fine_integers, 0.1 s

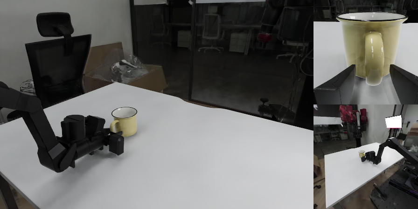R 594 18 32, 99 -1 -16, -1 -100 0, 42. Camera 98 -471 451, 77 48 -42, 52 -85 -2
59378,1775,3206,23903,-115,20249,4216

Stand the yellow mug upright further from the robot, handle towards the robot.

59236,1849,3309,23919,-114,20229,4222
